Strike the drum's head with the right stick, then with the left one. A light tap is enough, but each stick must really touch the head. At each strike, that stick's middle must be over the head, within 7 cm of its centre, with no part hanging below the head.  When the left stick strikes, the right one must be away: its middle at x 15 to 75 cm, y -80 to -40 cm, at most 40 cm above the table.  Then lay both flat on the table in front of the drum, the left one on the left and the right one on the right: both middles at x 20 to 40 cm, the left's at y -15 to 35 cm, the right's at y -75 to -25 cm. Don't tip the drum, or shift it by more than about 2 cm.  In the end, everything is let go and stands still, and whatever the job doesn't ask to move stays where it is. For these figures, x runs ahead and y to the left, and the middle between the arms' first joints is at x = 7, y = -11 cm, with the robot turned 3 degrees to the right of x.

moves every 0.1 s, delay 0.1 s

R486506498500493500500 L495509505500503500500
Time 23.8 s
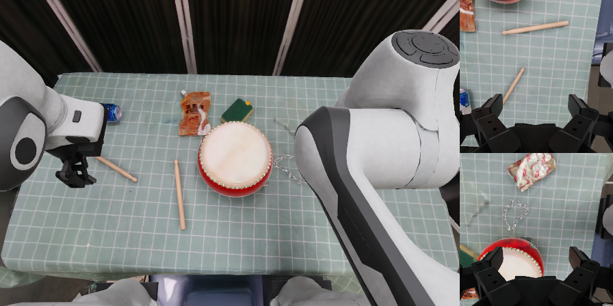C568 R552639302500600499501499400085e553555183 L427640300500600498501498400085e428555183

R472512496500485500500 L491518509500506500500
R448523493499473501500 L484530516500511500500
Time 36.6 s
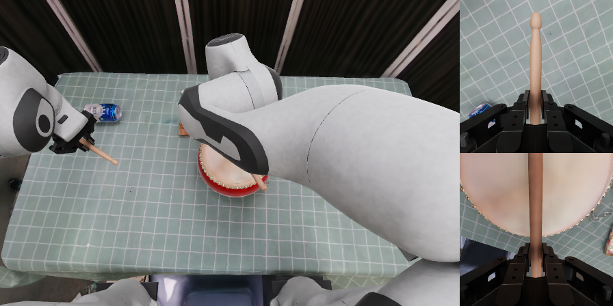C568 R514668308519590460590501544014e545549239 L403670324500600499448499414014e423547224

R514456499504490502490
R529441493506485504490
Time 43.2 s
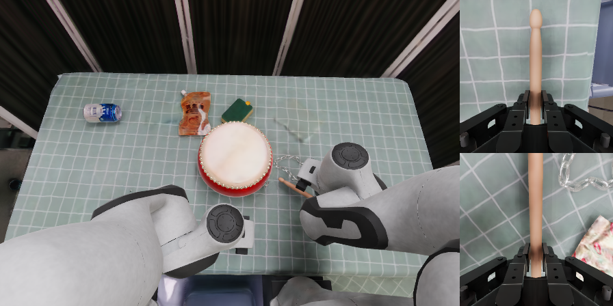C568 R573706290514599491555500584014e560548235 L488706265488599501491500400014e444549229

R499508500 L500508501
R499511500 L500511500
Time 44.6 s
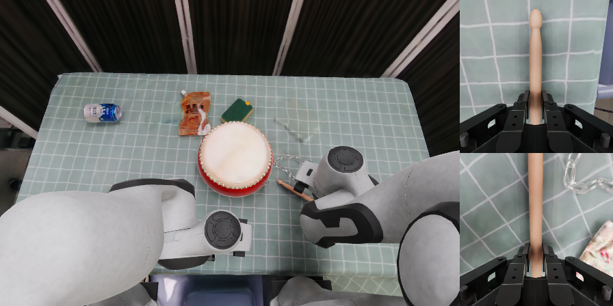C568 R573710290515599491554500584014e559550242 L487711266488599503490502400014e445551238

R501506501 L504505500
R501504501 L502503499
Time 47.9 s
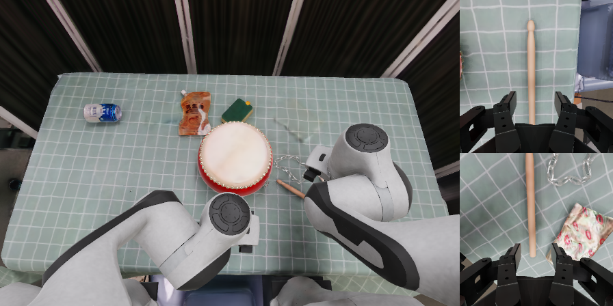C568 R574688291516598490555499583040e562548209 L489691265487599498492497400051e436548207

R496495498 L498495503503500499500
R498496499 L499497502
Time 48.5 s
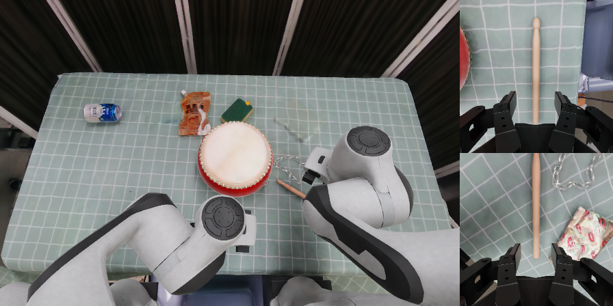C568 R572686290514599492554499584040e562549205 L488689266488599502492501400051e434548203

R502502501 L502502499
R502502501 L502502499
R502502501 L502502499
R502502501 L502502499
R502502501 L502502499
R502502501 L502502499
R502502501 L502502499
R502502501 L502502499
R502502501 L502502499
R502501501 L502501500
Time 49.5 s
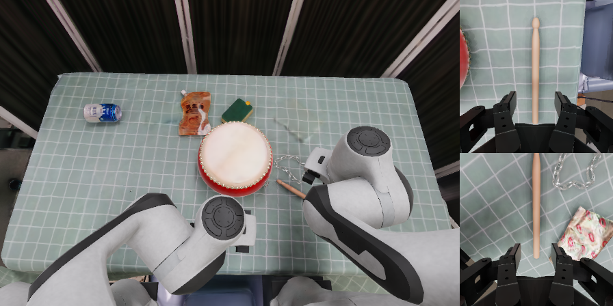C568 R572686290514599492554499584040e562549205 L488689266488599501492500400051e434548204

R502501501 L502500500
R502500502 L502499501
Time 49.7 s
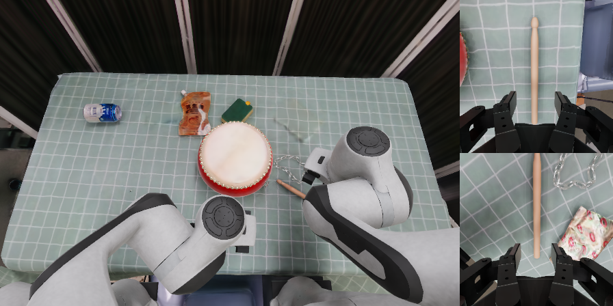C568 R572687290514599491554500584040e562548206 L488690266488599501492500400051e434548204

R502500502 L502499501
R501499503
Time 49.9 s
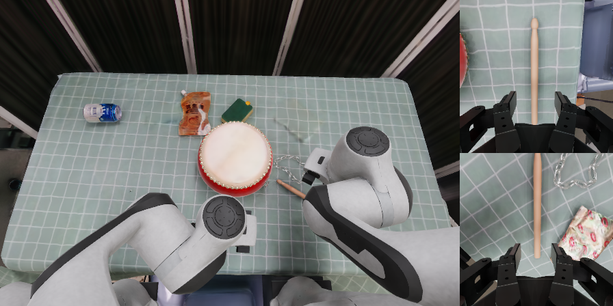C568 R572687290514599491554500584040e562548206 L488690266488599500492499400051e434548204

R501499503
R501499502
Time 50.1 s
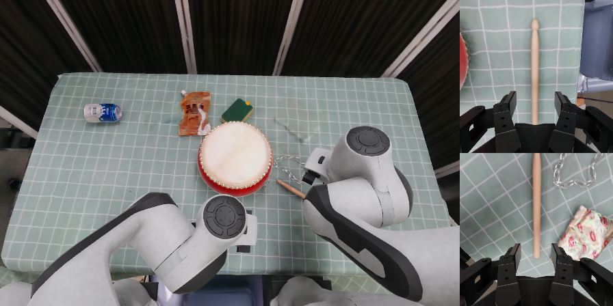C568 R573687290514599491554500584040e562548206 L488689266488599501492500400051e434548205

hold
hold
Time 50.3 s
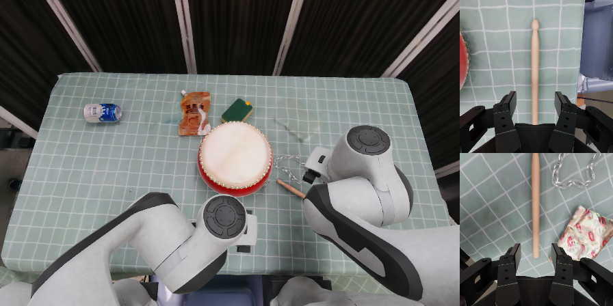C568 R573687290514599491554500584040e562548206 L489689266488599501492500400051e434548205

hold
hold
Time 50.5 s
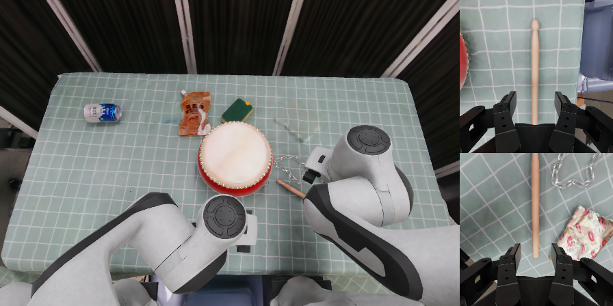C568 R573687290514599491554499584040e562548206 L489689266488599501492500400051e434548205

hold
hold
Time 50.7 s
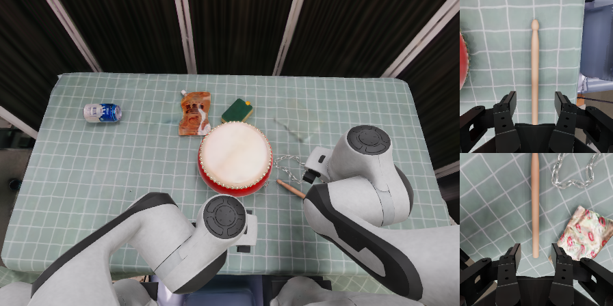C568 R573686290514599491554499584040e562548206 L489689266488599501492500400051e434548205

hold
hold
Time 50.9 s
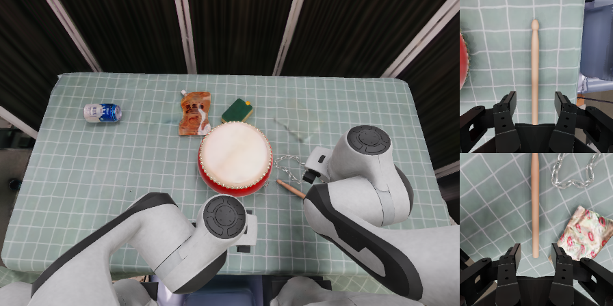C568 R573686290514599491554499584040e562548206 L489689266488599501492500400051e434548205

hold
hold
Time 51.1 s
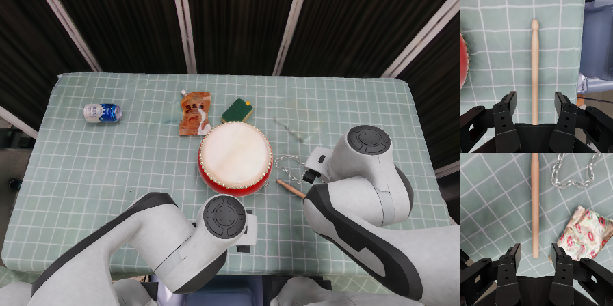C568 R573686290514599491554499584040e562548206 L489689266488599501492500400051e434548205

hold
hold
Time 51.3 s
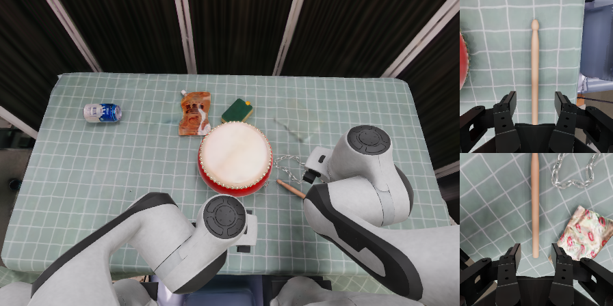C568 R573686290514599491554499584040e562548206 L489689266488599501492500400051e434548205

hold
hold
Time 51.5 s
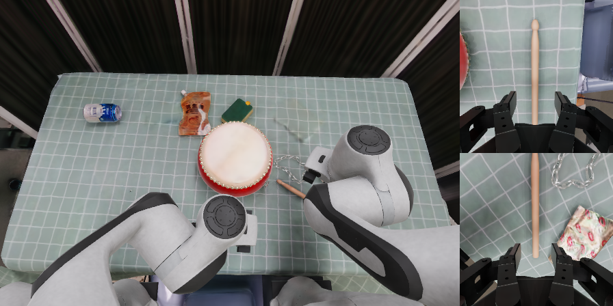C568 R573686290514599491554499584040e562548206 L489689266488599501492500400051e434548205

done
